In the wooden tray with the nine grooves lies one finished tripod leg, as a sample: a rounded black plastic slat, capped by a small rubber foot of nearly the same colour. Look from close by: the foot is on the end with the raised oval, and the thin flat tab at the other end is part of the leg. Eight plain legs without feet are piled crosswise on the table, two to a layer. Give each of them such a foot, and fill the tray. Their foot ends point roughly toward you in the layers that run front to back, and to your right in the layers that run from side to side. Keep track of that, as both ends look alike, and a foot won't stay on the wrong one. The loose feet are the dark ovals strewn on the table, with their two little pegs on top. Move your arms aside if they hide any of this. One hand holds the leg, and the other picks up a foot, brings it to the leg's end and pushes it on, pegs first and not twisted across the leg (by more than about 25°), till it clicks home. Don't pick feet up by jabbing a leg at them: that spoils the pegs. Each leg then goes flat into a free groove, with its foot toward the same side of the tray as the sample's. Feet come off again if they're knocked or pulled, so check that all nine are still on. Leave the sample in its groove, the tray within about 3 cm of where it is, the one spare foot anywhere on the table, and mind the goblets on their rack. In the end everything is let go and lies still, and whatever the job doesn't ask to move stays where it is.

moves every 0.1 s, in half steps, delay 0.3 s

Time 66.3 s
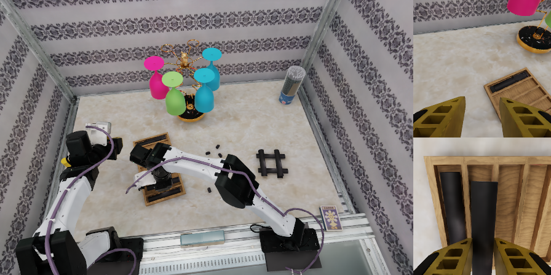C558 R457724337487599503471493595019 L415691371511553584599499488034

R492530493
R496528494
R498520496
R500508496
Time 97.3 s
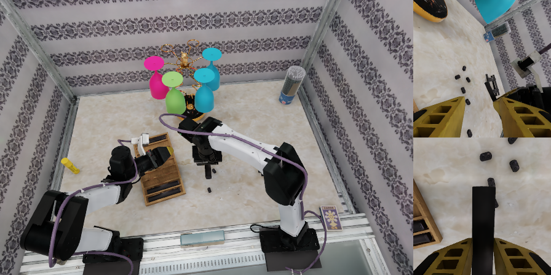C558 R498709352500599511599498515019 L464697361574526562550417474034

R351534478512346521490 L327472531512474607500
R349536476514346523490 L341462528508482603500
R353538478518352523490 L384470517502490580500
R359542481522358526490 L417478512499496560500
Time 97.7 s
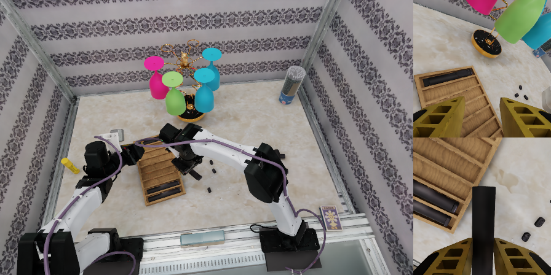C558 R479714348489599506563502578019 L434695367538543582588456483034

R389546485518386522490 L458496503495500536500
R415550487515412517490 L478500498496502520500
R447544490509444513490 L488494497499500510500
R463536491503466510490 L492488499
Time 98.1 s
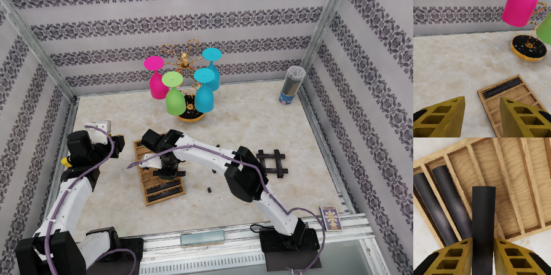C558 R462719346479598501506500600019 L417689372515549586599492488034

R471524492501480510490 L492486499
R475524490497488508490 L494486500
R479524488496492506490 L494484500
R483526487496494504490 L496486502
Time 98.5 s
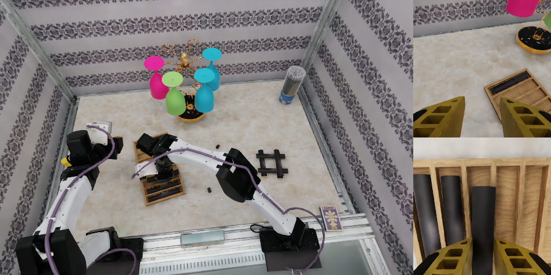C558 R455725345475597499472494596019 L415691371511553584599500487034

R483526489496494504490 L498488500
R483526489496494504490 L502492500
R483526487496494504490 L502492498
R487522489496496502490 L502494500
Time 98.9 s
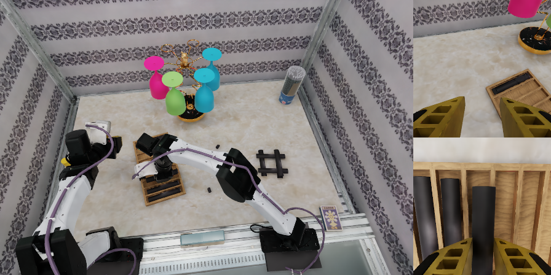C558 R454725346474597499470493595019 L414690371510553584599501488034

R491514489 L502496500
R494504494
hold
hold
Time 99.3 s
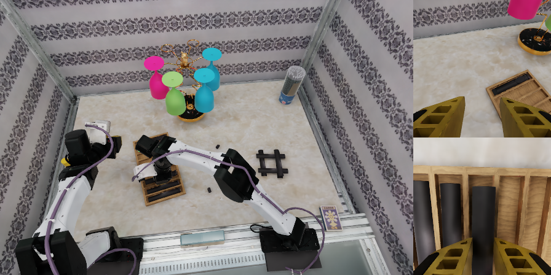C558 R452728344474596497469494595019 L414690371510552585599501488034

hold
hold
hold
hold
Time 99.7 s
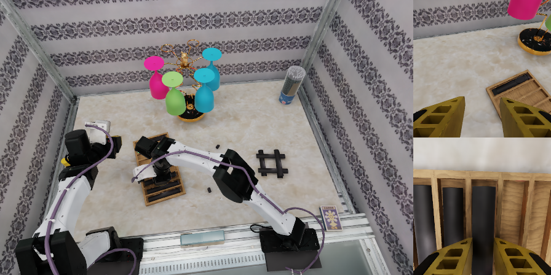C558 R452728344473596497468494595019 L414689371510552585599501488034

R502498502500500500514
R502498502500500500511
R502498502500500500509
hold
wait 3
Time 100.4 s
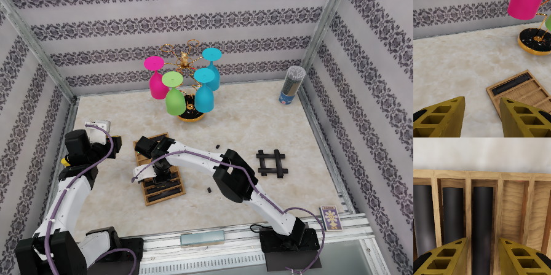C558 R452728344473596497468494595029 L414689371510552585599501488034

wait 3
R506492496498500498508
R513486493496500494508
R514466497500500496505 L536510481492522493500
R512446503504500498500 L573520464485544489500
R538436503508502497500 L621518441485576491500
R566426501511502493500 L656512426486600497500
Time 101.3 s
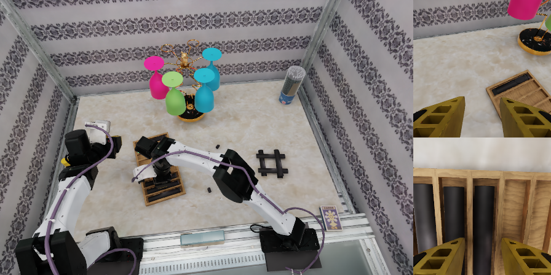C558 R452728343474596496468495595036 L414689371510552585599501487034

R615434491513504485500 L685504416496620500500
R645446491514504481500 L696500411502628500500
R663472491514504477500 L688510410504624498500
R659492496514504477500 L673524413504618496500
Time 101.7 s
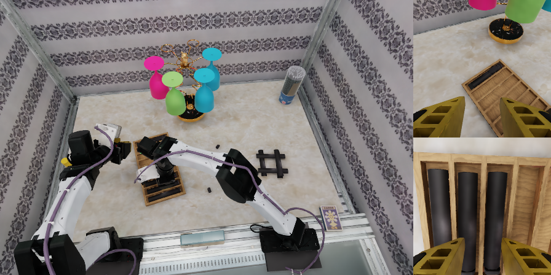C558 R459726341479598495467498594036 L429691366537555575591497458034

R645508495514502479500 L630528426500592494500
R633512494512500481500 L593524441498570494500
R594506501511498487500 L551512458498542494500
R563496509513498493500 L531506468496528496500
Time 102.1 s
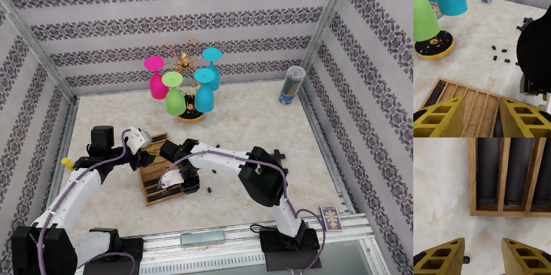C558 R485725335493600495468503595036 L457691357572554544552501415034

R529488516512498499500 L516506473494518496500
R515482515512500501500 L512508475492514495500
R507480517512500503500 L512510477490512495500
R509480515512500501500 L510512477488512497500
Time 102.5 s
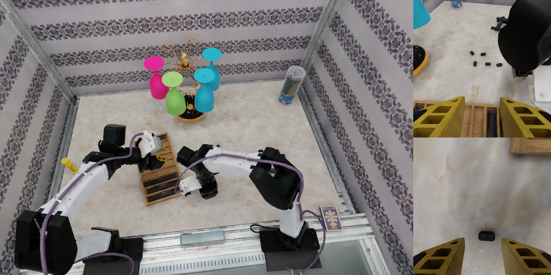C558 R500729332502600494468506595036 L465692353579552532535503407034

R509478513510500501500 L510512479490510497500
R509478513510502501500 L505510484492506499500
R509482511508502501500 L503504490
R508490507 L500502496
